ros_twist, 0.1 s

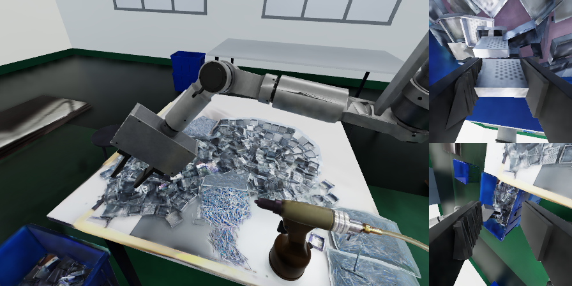R 577 186 289, 0 64 -77, 3 -77 -64, 43. L 342 531 -98, -35 -23 -91, 81 -57 -17, 40. Base. Camera 251 -2 624, 81 -1 -59, 1 -100 3

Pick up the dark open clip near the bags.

right_twist: {linear: {x: 0.080, y: -0.138, z: -0.088}, angular: {x: -0.24, y: -0.36, z: 0.25}}
right_gripper: {position: 0.044}
left_twist: {linear: {x: 0.000, y: 0.000, z: 0.000}, angular: {x: 0.00, y: 0.00, z: 0.00}}
left_gripper: {position: 0.029}
cmd_vel: {linear: {x: 0.000, y: 0.000}, angular: {z: 0.00}}
